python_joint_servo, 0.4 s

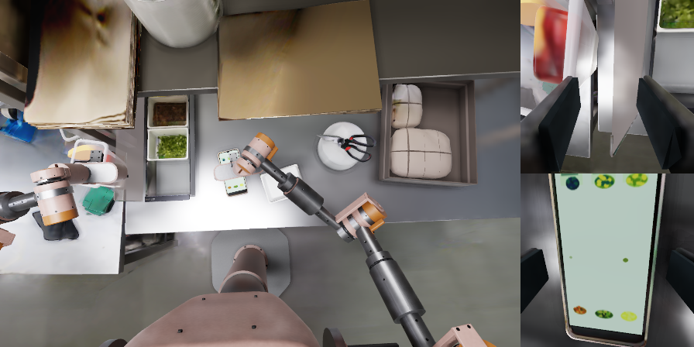R joints 141 -98 -137 -67 34 96 40, 429 10 36, 11 18 -98, 18 -97 -16, 78. L joints -139 -57 155 -127 -50 115 -77, 414 342 225, 17 13 -98, 0 -99 -14, 37. Camera 275 -73 1030, 14 -1 -99, -5 -100 0
right.servo_j([2.453, -1.717, -2.389, -1.169, 0.592, 1.668, 0.697])
right.gripper.move(0.078)
left.servo_j([-2.424, -0.998, 2.714, -2.222, -0.874, 2.007, -1.349])
left.gripper.move(0.037)

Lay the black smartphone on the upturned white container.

right.servo_j([2.456, -1.714, -2.405, -1.167, 0.595, 1.658, 0.704])
left.gripper.move(0.036)
